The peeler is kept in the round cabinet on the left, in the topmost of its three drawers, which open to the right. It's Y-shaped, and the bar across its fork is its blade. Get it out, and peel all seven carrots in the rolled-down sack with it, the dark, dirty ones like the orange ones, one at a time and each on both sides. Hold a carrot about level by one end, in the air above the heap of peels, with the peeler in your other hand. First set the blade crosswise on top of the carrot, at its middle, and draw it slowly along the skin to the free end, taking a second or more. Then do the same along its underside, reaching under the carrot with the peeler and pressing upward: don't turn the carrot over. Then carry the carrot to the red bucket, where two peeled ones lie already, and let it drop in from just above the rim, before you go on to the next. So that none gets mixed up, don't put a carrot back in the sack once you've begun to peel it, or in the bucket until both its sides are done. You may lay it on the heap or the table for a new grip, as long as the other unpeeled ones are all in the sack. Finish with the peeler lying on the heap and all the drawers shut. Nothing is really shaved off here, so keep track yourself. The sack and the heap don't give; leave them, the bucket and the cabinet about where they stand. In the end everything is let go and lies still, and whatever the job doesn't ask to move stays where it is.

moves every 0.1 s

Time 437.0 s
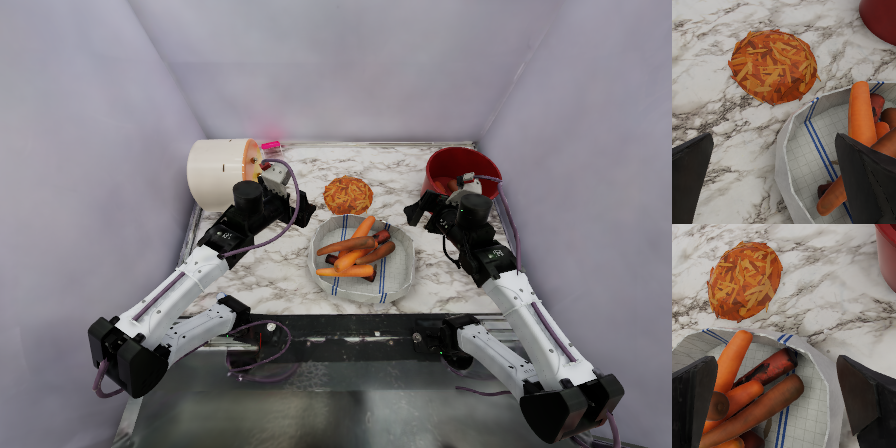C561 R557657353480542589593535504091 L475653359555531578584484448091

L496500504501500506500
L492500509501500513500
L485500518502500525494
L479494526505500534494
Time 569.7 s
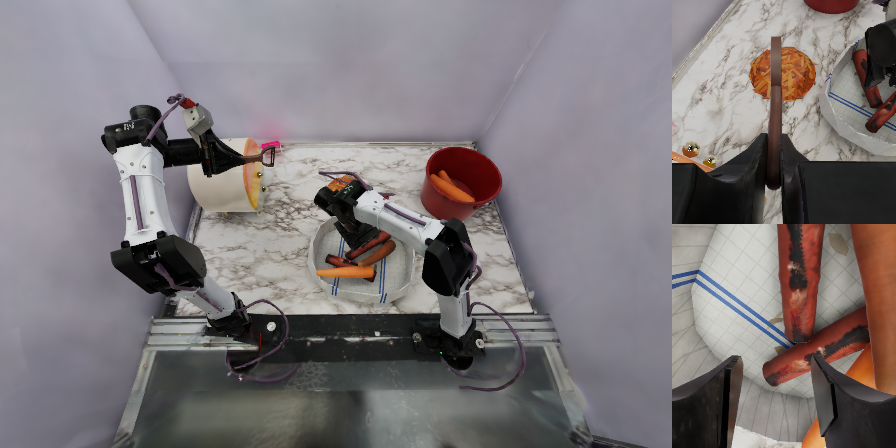C561 R511690345525594522553505415052 L441625370587527541542501409010

R508512489496501492500
R509512489496500492500
R509512489496499491500
R508511490496499492500
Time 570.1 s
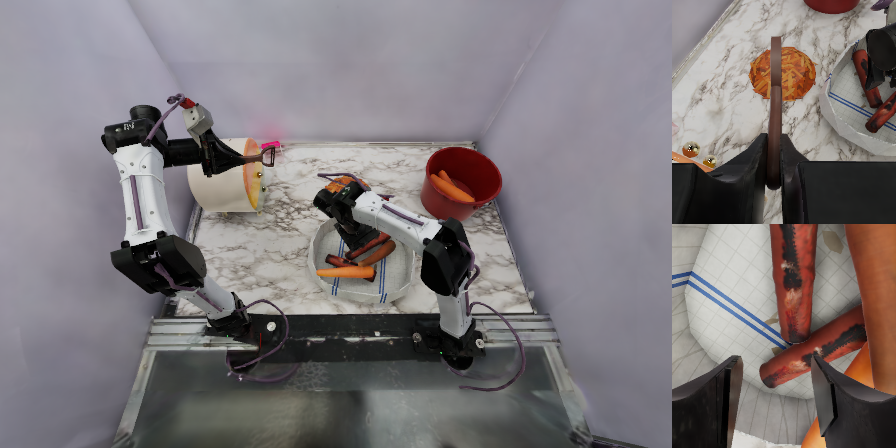C561 R511691344528594519552502415052 L441625370587527541542501409010

R508508493497499493500
R507504497499500495500
R506500500
R504499502
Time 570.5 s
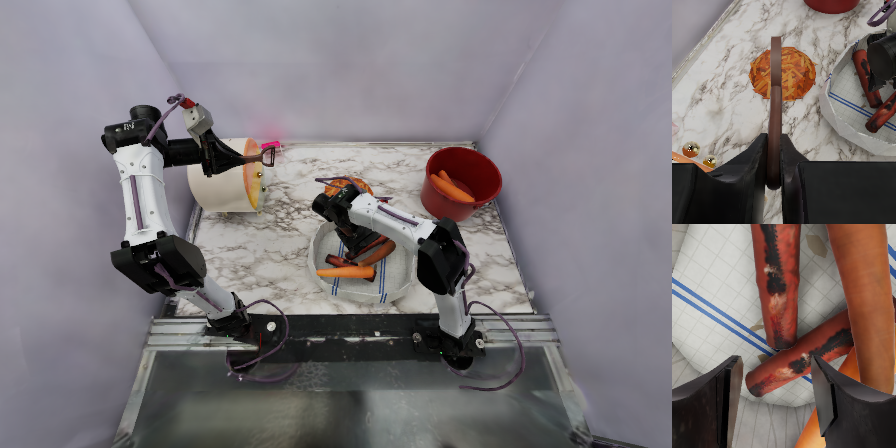C561 R512693342532593517552498415052 L441625370587527541542501409010

R502499502
hold
hold
hold
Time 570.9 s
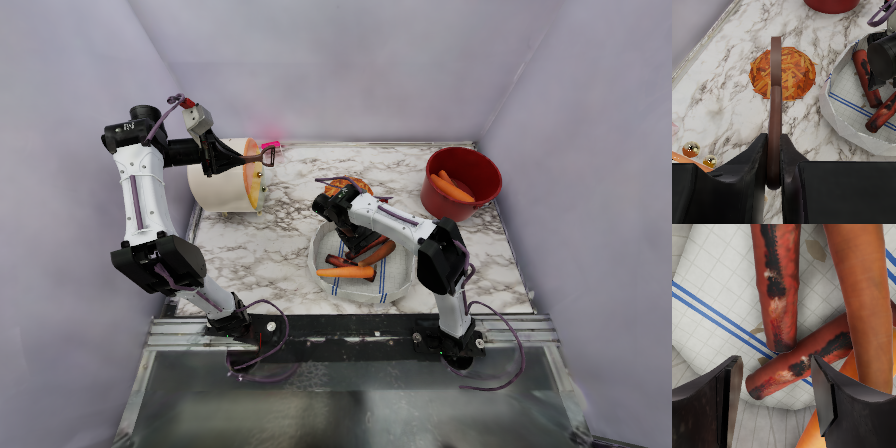C561 R513693342533593518553498415052 L441625370587527541542501409010

hold
R502512501
R504525502500499502500
R506535503
R504537507501499504500
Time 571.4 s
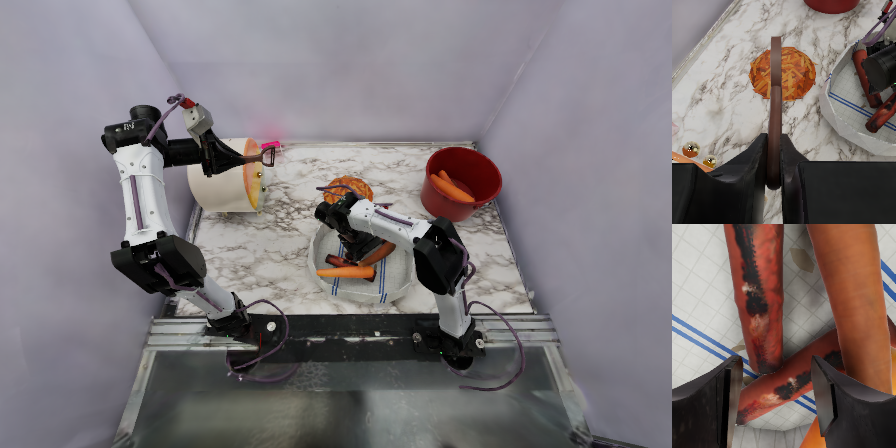C561 R516701340536592516553494415052 L441625370587527541542501409010

R499529512503499506500
R498526513503499506500
R497517511503499505500
R496510508502499504500
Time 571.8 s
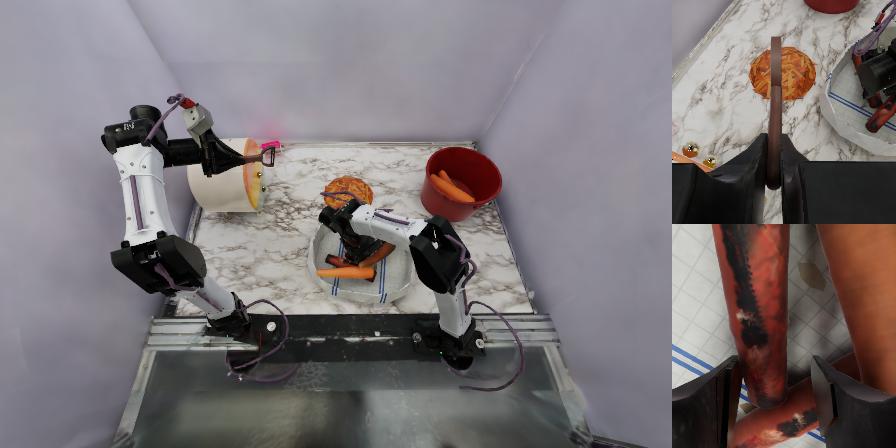C561 R516708342534593517553497415052 L441625370587527541542501409010

R496504507501499503500
R497503506
R499503505
R499503505
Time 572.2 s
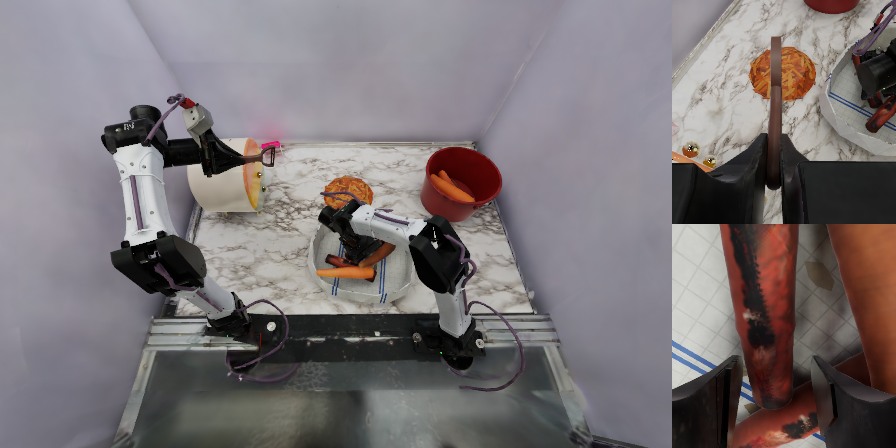C561 R516708342533593518553498415052 L441625370587527541542501409010

R499502504
R498501503
R498501500
R498501499
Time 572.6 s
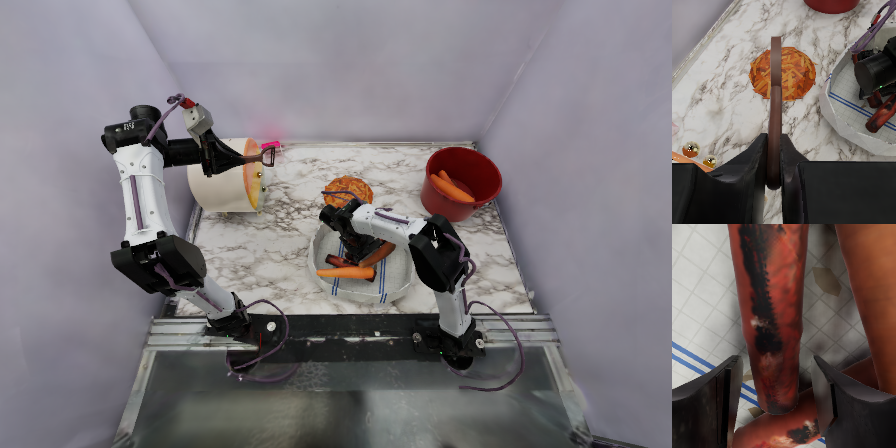C561 R516709343532593518554498416052 L441625370587527541542501409010

hold
hold
hold
R499499499500500501460
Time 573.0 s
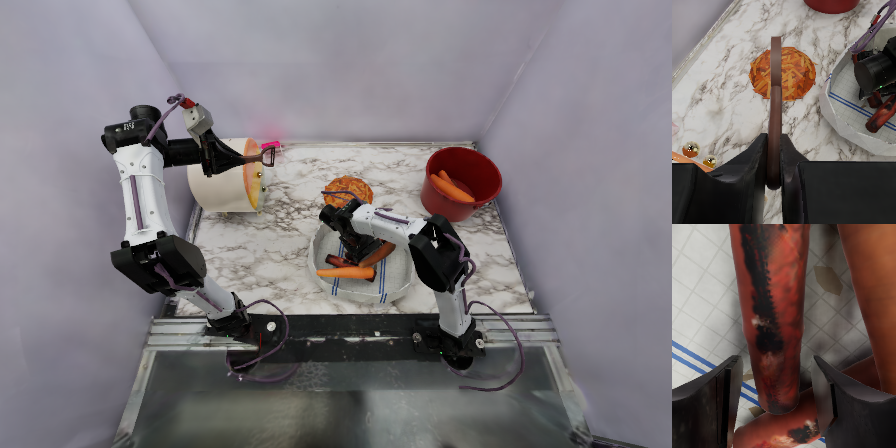C561 R516709343532593518554498416047 L441625370587527541542501409010

R499500499500500501460
R500499499500500501460
R500500499500500500466
R501500499500500500466
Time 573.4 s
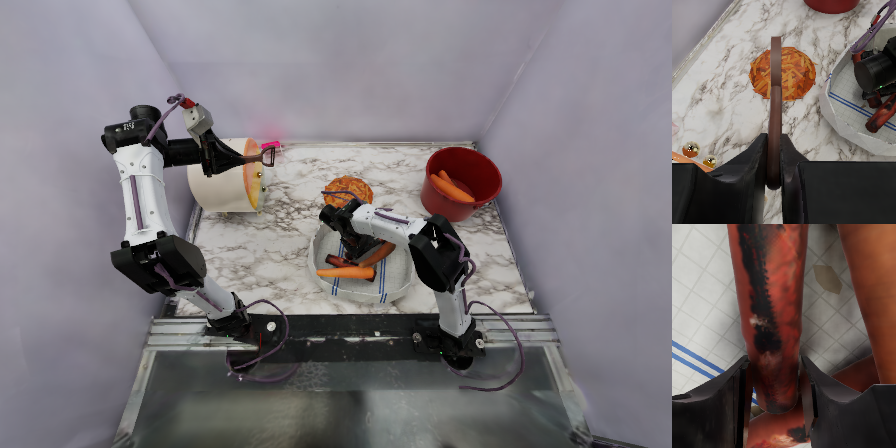C561 R516709343532593518553498416035 L441625370587527541542501409010

R501500499500500500466
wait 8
R501491497
R500482496
R499464494
R499446492
R499430491503499501490
R498420491506497503490
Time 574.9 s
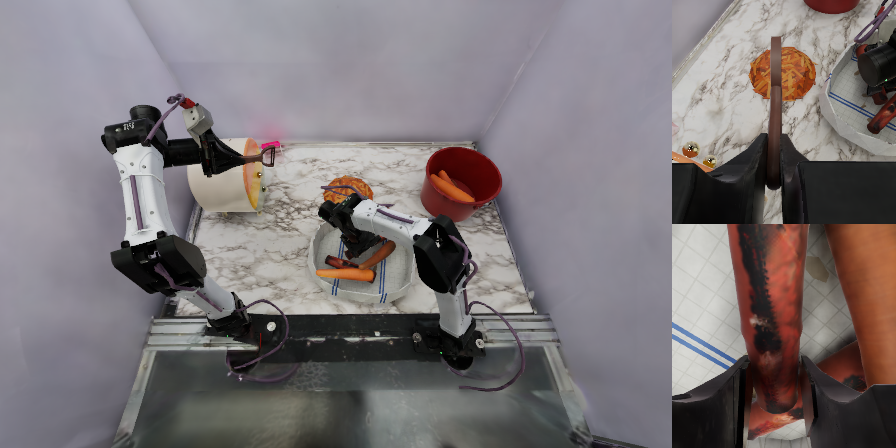C561 R515701342531593517554497416035 L441625370587527541542501409010

R500424495507491500490
R503432501508485496490
R506447512507476489490
R510458521506468482490
